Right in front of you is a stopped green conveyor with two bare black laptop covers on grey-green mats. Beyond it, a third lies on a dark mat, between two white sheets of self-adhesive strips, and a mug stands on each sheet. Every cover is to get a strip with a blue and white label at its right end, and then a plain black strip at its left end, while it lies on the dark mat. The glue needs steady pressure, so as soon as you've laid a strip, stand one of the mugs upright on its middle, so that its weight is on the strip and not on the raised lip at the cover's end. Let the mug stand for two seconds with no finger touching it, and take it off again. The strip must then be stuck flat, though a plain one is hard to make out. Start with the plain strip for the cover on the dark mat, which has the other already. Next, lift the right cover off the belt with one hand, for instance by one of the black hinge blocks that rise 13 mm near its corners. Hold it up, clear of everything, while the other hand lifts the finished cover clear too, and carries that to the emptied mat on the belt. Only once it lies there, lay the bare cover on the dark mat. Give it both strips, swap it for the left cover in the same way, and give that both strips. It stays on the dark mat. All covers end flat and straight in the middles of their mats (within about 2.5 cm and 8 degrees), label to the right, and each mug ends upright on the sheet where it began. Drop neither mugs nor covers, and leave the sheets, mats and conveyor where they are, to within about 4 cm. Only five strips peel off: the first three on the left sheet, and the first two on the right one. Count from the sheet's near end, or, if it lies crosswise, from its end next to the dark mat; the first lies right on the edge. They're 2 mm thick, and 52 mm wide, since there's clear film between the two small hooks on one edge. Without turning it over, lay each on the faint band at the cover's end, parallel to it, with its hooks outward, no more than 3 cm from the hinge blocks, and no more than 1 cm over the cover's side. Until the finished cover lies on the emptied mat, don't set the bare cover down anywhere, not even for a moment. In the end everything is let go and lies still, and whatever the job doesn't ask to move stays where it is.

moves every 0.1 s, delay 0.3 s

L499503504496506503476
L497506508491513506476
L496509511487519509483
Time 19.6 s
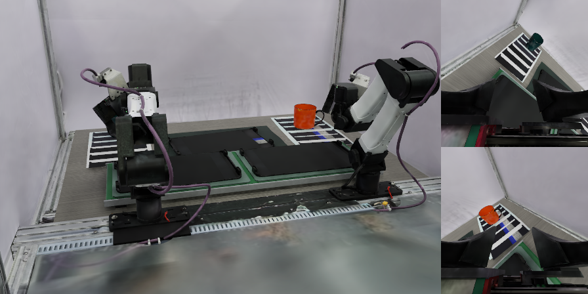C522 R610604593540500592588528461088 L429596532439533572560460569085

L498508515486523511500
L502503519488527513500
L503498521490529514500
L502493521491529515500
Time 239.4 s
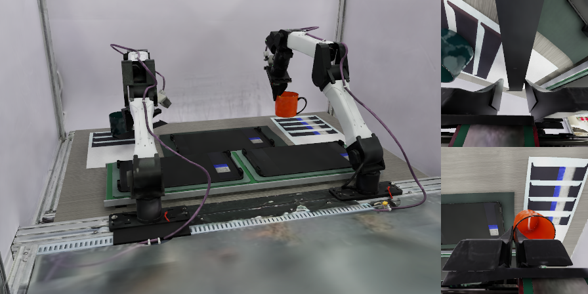C522 R558608639489587548598500522005 L429626590499600507576505435049

R535493538510496502495 L536478498504477497490
R529502535509496502495 L538479500505476497490
R524511531507496501495 L541480500505475497504
R515510526506496501495 L535481500505477498500
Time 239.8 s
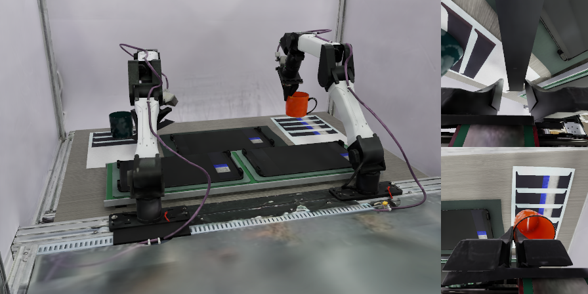C522 R568611646488586550598501522005 L438626589500600505586503449049

R506516519503496500495 L538482500506475498500
R501521513500496500495 L541481501508473499500
R499511511501497500495 L545480503510470499500
R499498511503497500495 L548473507513468500500
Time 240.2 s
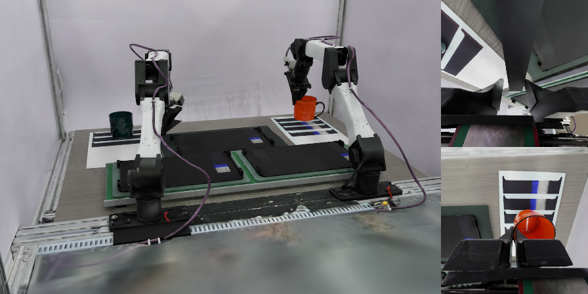C522 R575618652488586550598500522005 L449627588500600504594501466049

R500485512506498501495 L548468510515467500490
R501484510506498500495 L543467511515468500490
R501484508505498500495 L531469510513474500504
R501484508505498500495 L525471509512477500500
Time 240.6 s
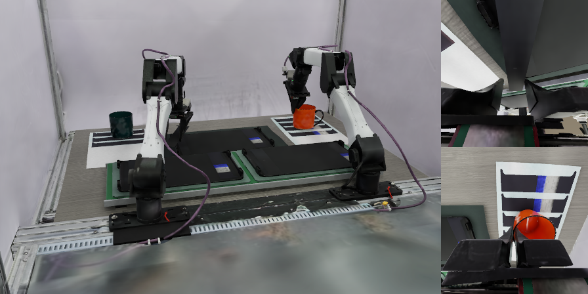C522 R574625652488588546597501524005 L463630587499600503600501491049

R501484508505499501495 L520472508511479501500
R501488505504499501495 L519472508511481501500
R502494502 L518473508511484501500
R502496501 L513472508511488501490
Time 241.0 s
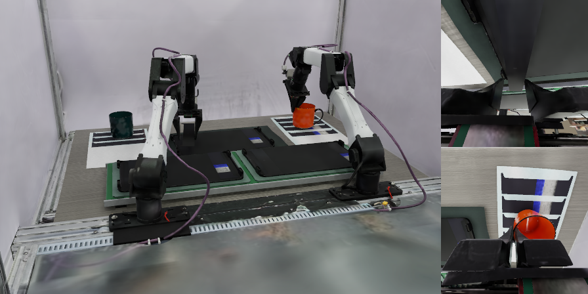C522 R574622654487586549597501525005 L473630587498600506599502514049

R502496501 L507472508510492501504
R501496501 L502472507510495501500
R500499499 L500472507509496501500
R500502498 L500472507509497501500
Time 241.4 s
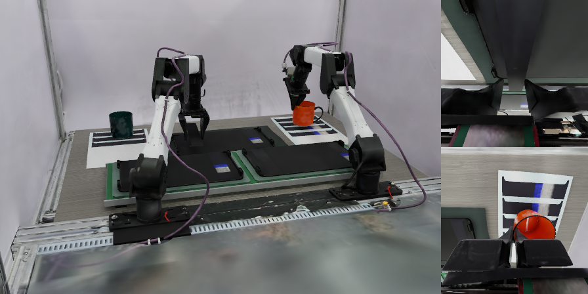C522 R574622654486586549597501525005 L478630588496600507597502523049

R500502497500500500495 L500471507509498501490
R500495499 L499471507509498501490
R500498498 L500472507509499500504
R500500497 L501474507508499500500
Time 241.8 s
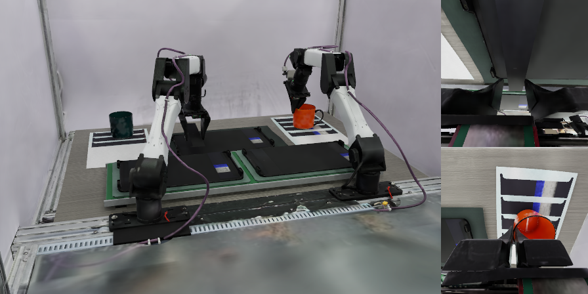C522 R575625654486587548597501525005 L477630588496600507597503525049

R500500498 L501482505506500500500
R500500498 L501494504503500500490
L501503501500500500504
R500500498 L500507501
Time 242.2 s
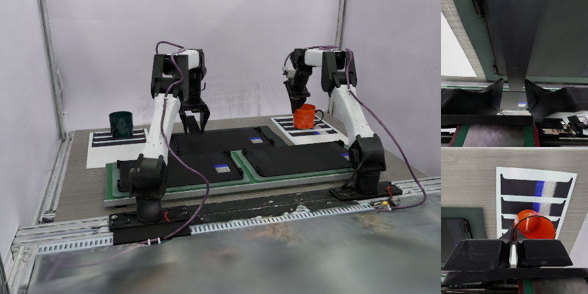C522 R575625654486586549597501526005 L477623589495599515596501526049

L500507500
L500507500499500500490
L500507500
L500506499498500500504
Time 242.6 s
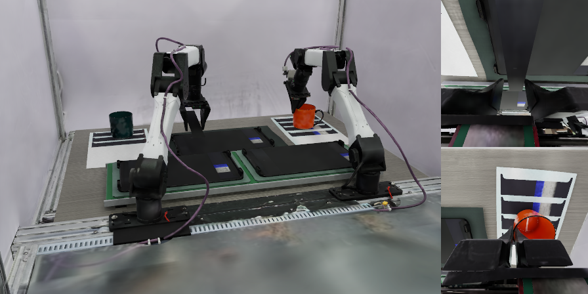C522 R575625654486586549597501526005 L477622590495599516596501526049

L499506497
L499506497
L499506497497500500490
L499506497
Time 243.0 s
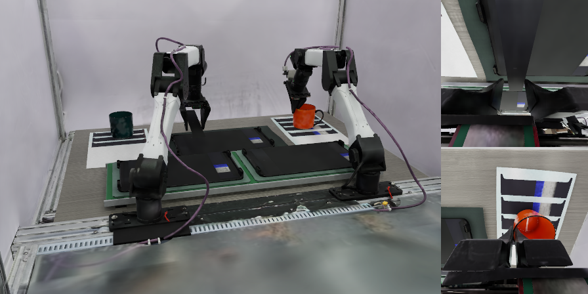C522 R575625654486586550597501526005 L478622590495598517596500526049

L499506497498500500504
L499506497
L500505498
hold
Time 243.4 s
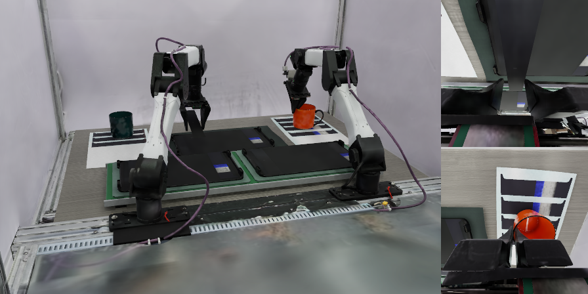C522 R575625654486586550597501526005 L477622590495599516596501526049

hold
hold
L500498502
L500498502
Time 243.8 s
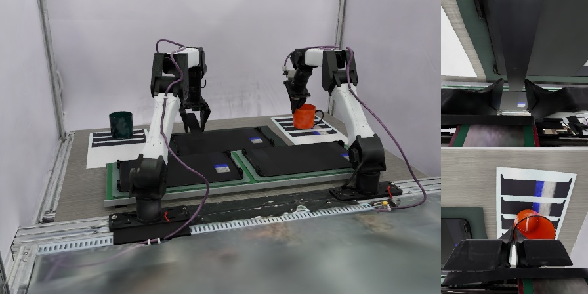C522 R575625654486586550597501526005 L477624589495599514596501526049

L500498502
L501498502
L501498502
L501498502
L501498501500500500490
L501499500500501500504
hold
L499501497
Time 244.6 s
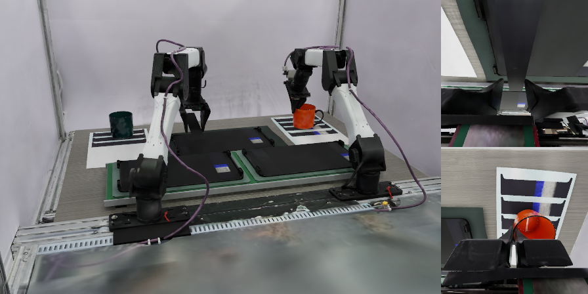C522 R575625654486586550597501526005 L477623590495599515596501526049

L499501497499500500490
R500500499500500500533 L499501497
R500500499500500500533 L500501497499500500504
R500500499500500500528 L500501497
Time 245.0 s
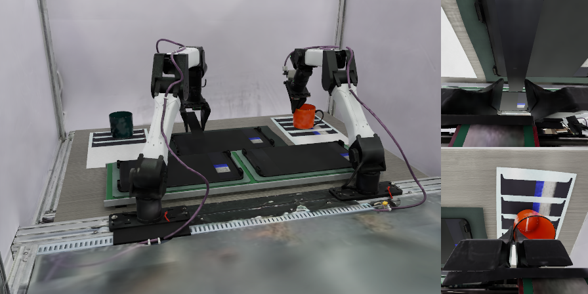C522 R575625654486586550597501526005 L478623590495599516596501526049

L500500497
L499500498499500500490
hold
L500498499500500500504
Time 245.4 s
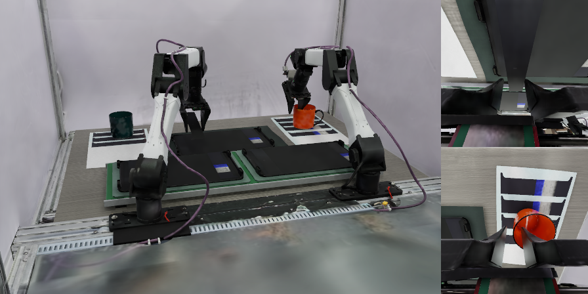C522 R575625653486586549597501526037 L477623590495599515596501526049

R500489500 L495506502498500499500
R500477499 L490514504495500499500
R501462498504500500500 L486523507494500498490
R500452499506500501500 L482531509493501498490
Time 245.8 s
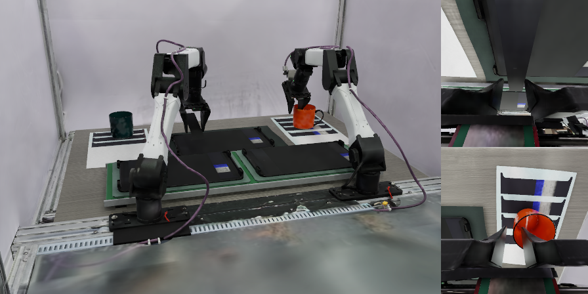C522 R575625653486586549597501526037 L477624589495599514596501526049

R501463496504500501500 L484528506493501498504
R500461489503500501500 L489522506495502498500
R498459483 L494518506497502498500
R498460479 L497515505498502498490
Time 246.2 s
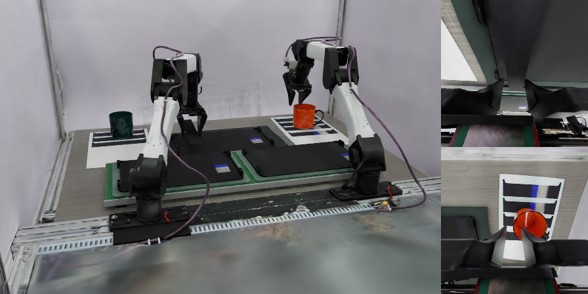C522 R575614653486583553597500525037 L473632591496600507596502528049

R495468473499500500500 L499514504498502498490
R495480470497501500500 L499512504498502499504
R493491469495501499500 L499510503
R492499471493501499500 L498508503
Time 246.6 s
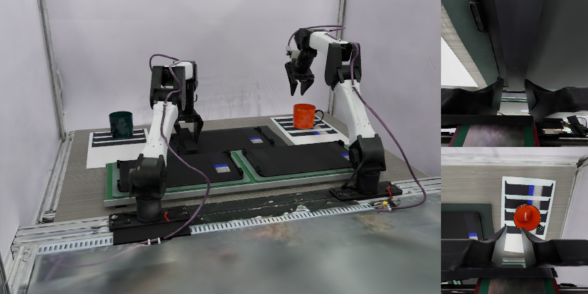C522 R576602649486582556597500525037 L472637592498600503596501527049

R494503482495501499500 L498505501
R496507485495501500500 L498505501499501499490
R497508485495501500500 L498505500
R496504486496501500500 L498504500498501500504
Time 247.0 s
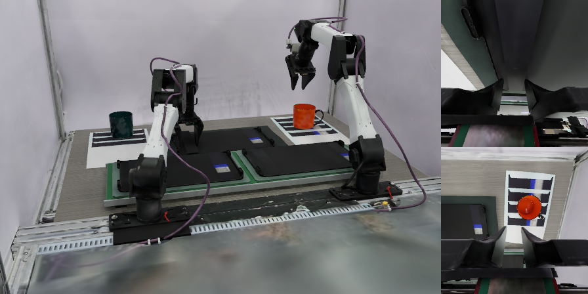C522 R574597640486583553597500526037 L472639592498600503596501527049

R496500488 L498504501
R495499489 L498503502
R495501489 L498502500499500500490
R495501491
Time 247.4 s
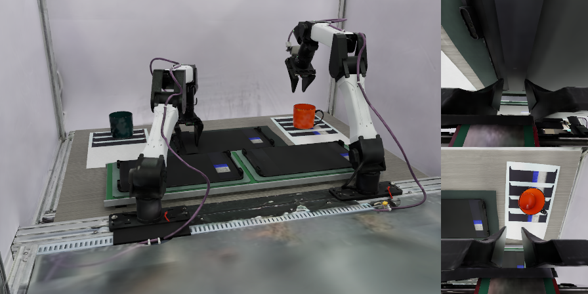C522 R574598636487585551597500525037 L472640593498600502596501526049

R496502495 L499500500500500500504
R496502499
R496501503
R496502504 L501500501501500500490
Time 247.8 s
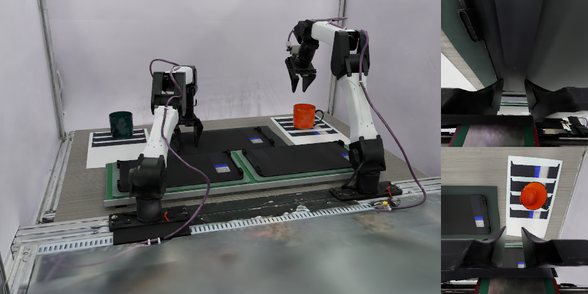C522 R574598632487586549597500525037 L471640592498600501596501526049

R496502504
R496502503 L501500501501500500504
R496502503
R497503503 L501500499500500500490
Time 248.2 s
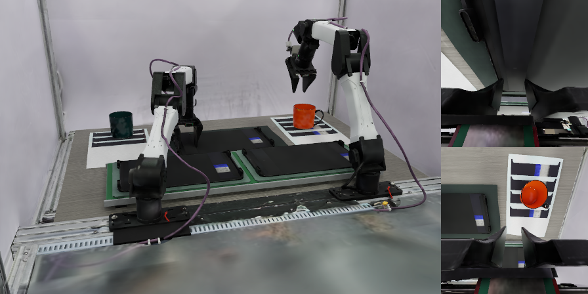C522 R574598632487586550597500525037 L471640592498600501597501526049

R499503502
R500503501 L500498500500500500504
R500504501 L500498500
R500504500 L500498500500500500490
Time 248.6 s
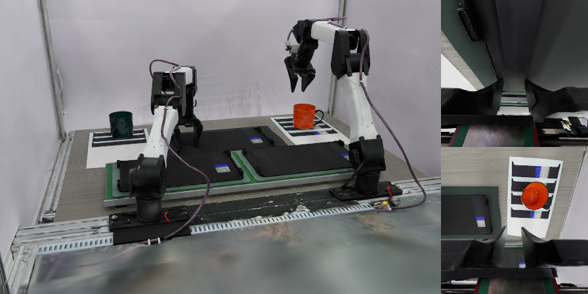C522 R573597633486585551597501525037 L471641592498600501597501526049

R500504500 L500498500
R500504500 L500498500500500500504
R500503500 L500498500
R500503500 L500498500501500500490
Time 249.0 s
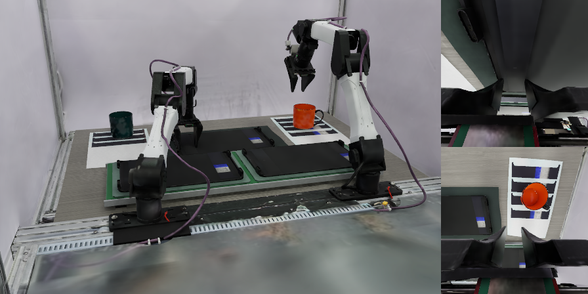C522 R573597633487585551597501525037 L471641592498600501597501526049

R500503500 L500498501
R500503500 L500498501501500500504
R500502500
R500502500 L500498500500500500490
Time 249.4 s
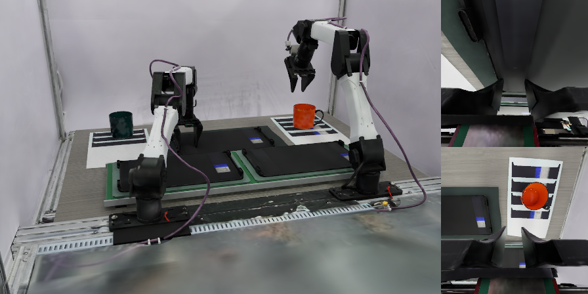C522 R573598633487585551597501525037 L471641592498600501597501526049

R500502500
R500502500 L500498500500500500504
R500502500
L500498501501500500490
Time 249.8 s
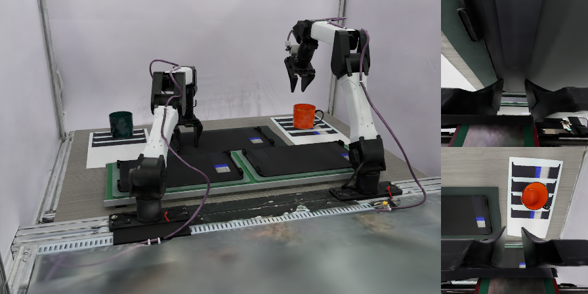C522 R573598633487585551597501525037 L471641592498600501597501526049

L500498501
L500499501501500500504
L500499500500500500514
L500499500500500500507
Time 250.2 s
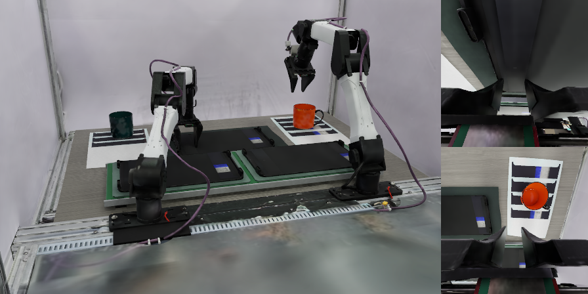C522 R573598633487585551597501525037 L471641592498600501597501526049

L500499500500500500505
hold
hold
hold
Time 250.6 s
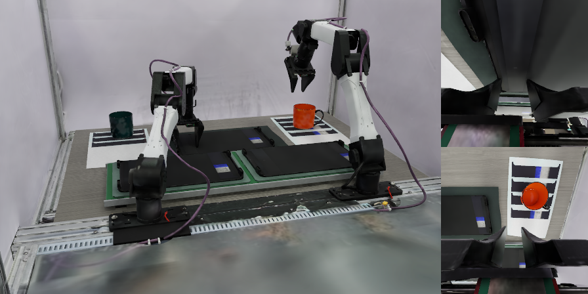C522 R573598633487585551597501525037 L471641592498600501597502526057

hold
L501486501503500499500
L501474502507500499500
L502455502510500499500
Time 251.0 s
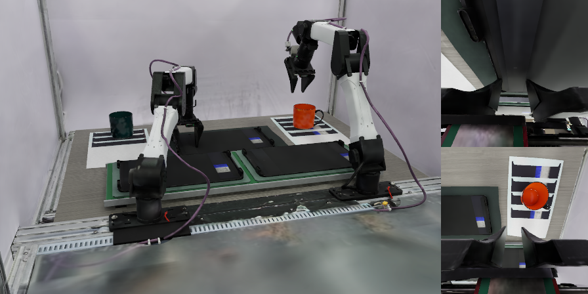C522 R573598633487585550597501525037 L471640592498600501597501526057

L503440503513500499500
L490445513516500501486
L477459516515499503486
L472475517513500504490
L462485522512500506500
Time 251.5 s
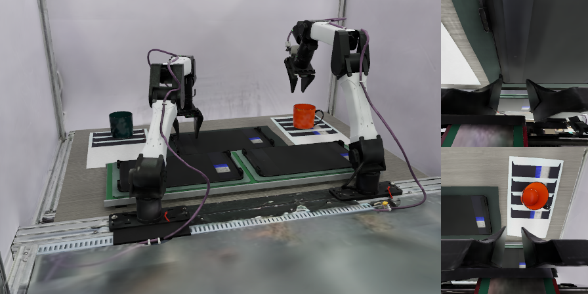C522 R573598633487585550597501525037 L471626593499599511597498526053

L456491525512500507500
L458492525512501508500
L457490529515501508500
L457488531518502508500
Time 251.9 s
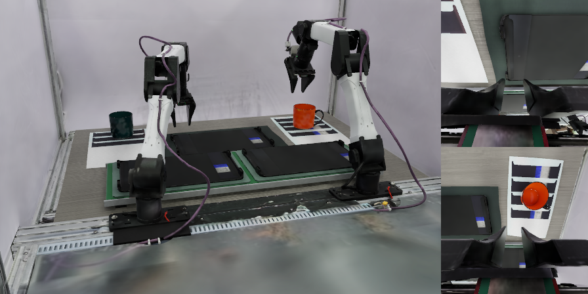C522 R573598633487585550597501525037 L461620597497598522596497527043

L459487529518502507500
L457485531521501508500
L455483535523501508500
L459485534523501508500
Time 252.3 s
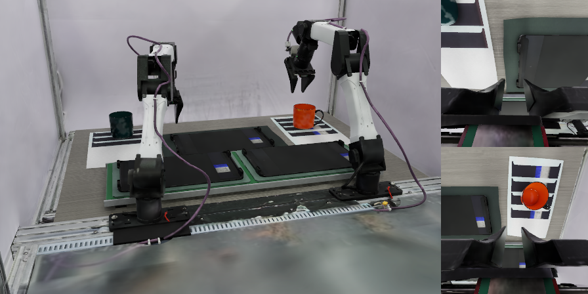C522 R573598633487585550597501525037 L451619601493595530596498526043

L457484537524502508500
L456484538525502508500
L459483537524502508500
L461482536524502507500
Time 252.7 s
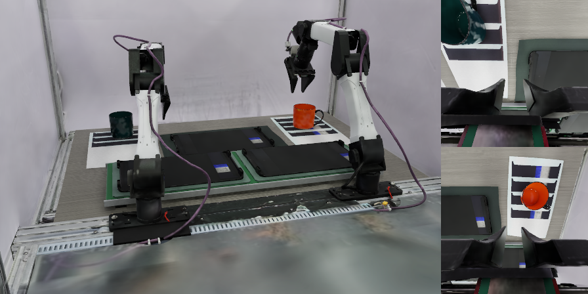C522 R573598633487585550597501525037 L439617606489589544596499526043

L466481534523502506500
L471481532521503506500
L475481529519503505500
L483482524516503504500
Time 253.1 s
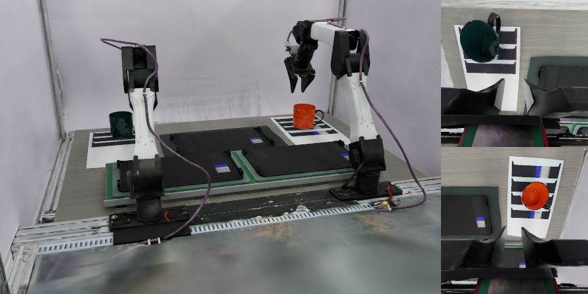C522 R573598633487585550597501525037 L427616612484580557596500527043

L486484521513502503500
L488486518510502503500
L489486517509502503500
L488487517509501502500
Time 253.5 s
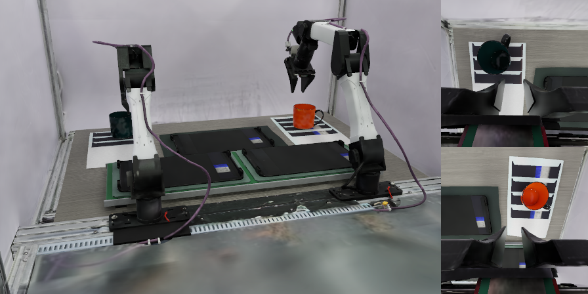C522 R573598633487585550597501525037 L420614617482574565596500526043

L487487518509501502500
L486488519509501502500
L486490519509501502500
L489494518507501502500
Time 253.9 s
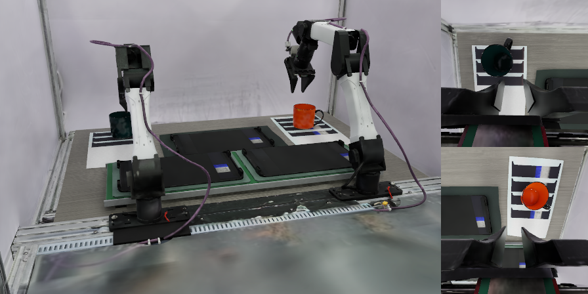C522 R573598633487585550597501525037 L418612617482572567597500526043

L492499517506501502500
L495502516505502502500
L496506514504502501500
L496507514504501501500
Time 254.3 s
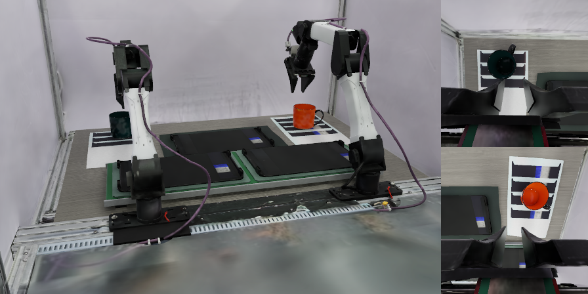C522 R573598633487585550597501525037 L416608619481569570597500526043

L496507514504501501500
L496507513503501501500
L496505509
L497500506
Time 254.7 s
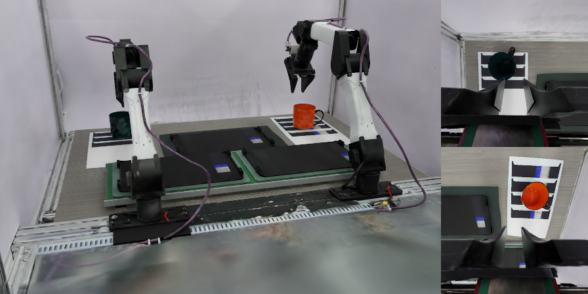C522 R573598633487585550597501525037 L416608620482568571597500525043

L498495502
L499493501
L500496500
L501497499
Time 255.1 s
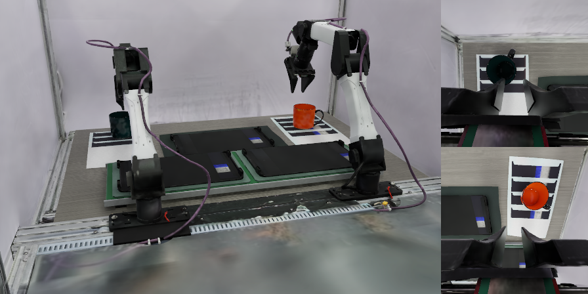C522 R573598633487585550597501525037 L415611622482567572597500525043

L501497499
L501498499
L501498498
L501500498
L501500498
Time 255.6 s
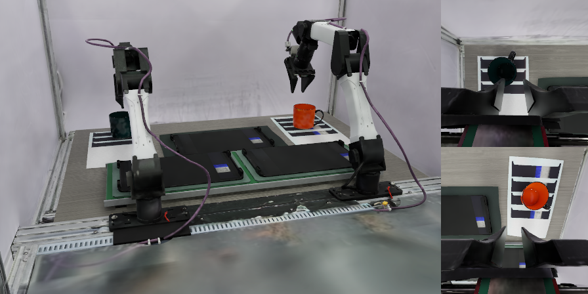C522 R573598633487585550597501525037 L415610623482566573597500525043

L501500498
L501500498
L501500498
L501500498
L501500498
L501500498
L501500498
hold
L499504507
L497508516
L496517523
L495532525
L497545516496499499500
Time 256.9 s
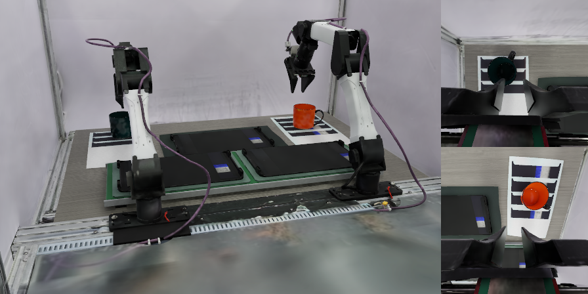C522 R573598633487585550597501525037 L414608624482566573597500525043

L498545511495499499500
L498535509
L498526509
L498522510
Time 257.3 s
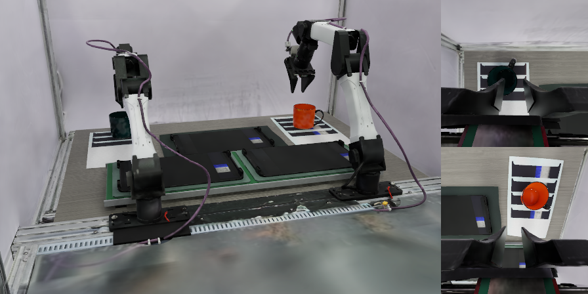C522 R573598633487585550597501525037 L413616629482567572597500525043

L498521510
L499525509
L499529507
L499532506
